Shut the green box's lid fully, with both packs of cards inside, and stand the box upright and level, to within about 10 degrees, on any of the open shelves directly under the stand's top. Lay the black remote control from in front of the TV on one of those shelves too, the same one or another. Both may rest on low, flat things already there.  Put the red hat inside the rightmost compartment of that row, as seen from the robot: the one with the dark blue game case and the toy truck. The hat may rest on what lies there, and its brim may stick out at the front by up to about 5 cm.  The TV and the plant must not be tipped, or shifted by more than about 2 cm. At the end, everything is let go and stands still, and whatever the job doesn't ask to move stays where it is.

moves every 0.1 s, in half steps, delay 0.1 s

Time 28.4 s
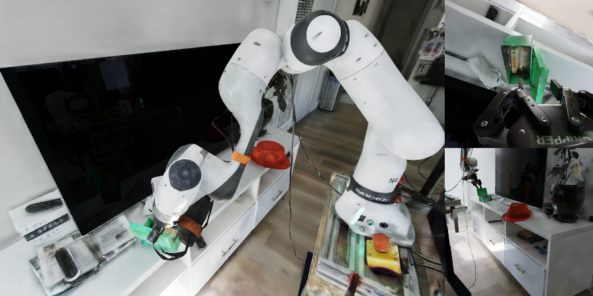C533 R450655360465590526468515406054e547521390

R526500564500494497500
R532504566499492499500
R533516562499490499500
R530526557500490500500e509490511
R526536548500490500500e502500507
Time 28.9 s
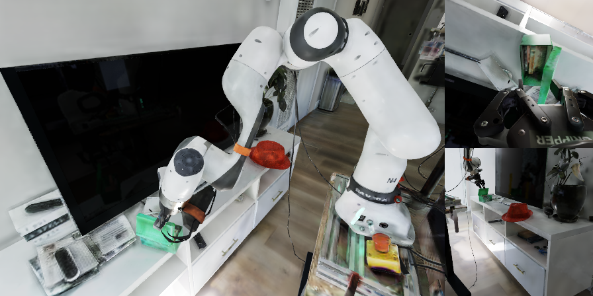C533 R453656372467591526466515407054e549520395

R523542540501490501500
R518544527501490501500
R514550518500492503500
R510556507499492501500
R507560501499494501500
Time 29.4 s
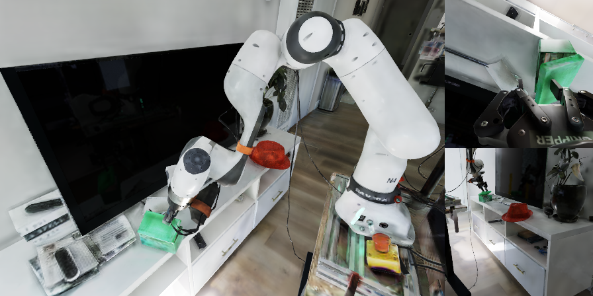C533 R456661380467590527468516407054e549521397

R501554496497494503500
R494546492497494503500
R490534491497494503500
R487526491499494504500
R491498489499494504506
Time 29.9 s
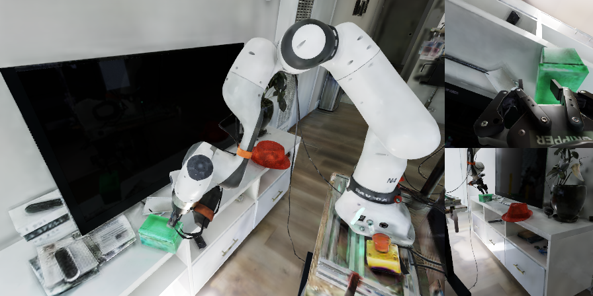C533 R458668381468591527468516407054e547524398

R494470489499494504506
R513474468497492519515
R532480450496492531511
R555494434496490540519
R570506431495492541511
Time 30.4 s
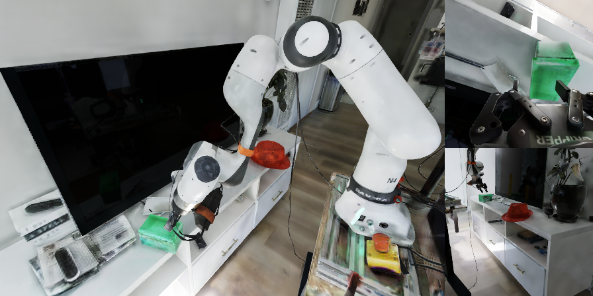C533 R457665377458587526468513406072e548522396

R560506449496494529509
R542512463497494527505
R527516470498494526505
R519522474498494526505
R514532478498494520500
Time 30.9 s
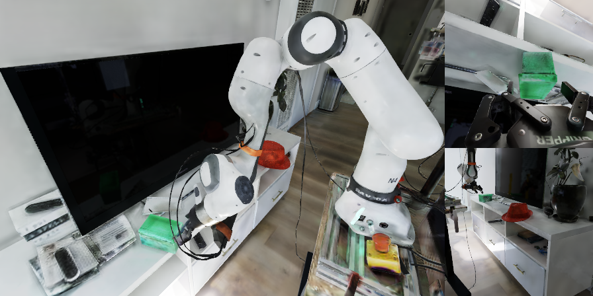C533 R465667370441578523469505405087e548521393

R509536478496494513500
R506538481498494509500
R502538483497494506500
R499536483497494506500
R498536482497494506500
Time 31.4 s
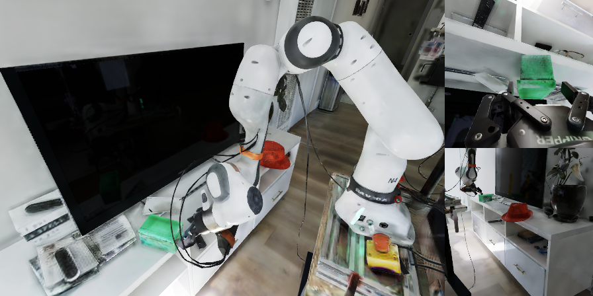C533 R466671369435573523468502405087e547523393

R495536482497494506500
R495532482496494504500e486532512
R498526482497494503500e488528511
R499522483496494502500
R499520486497494500500
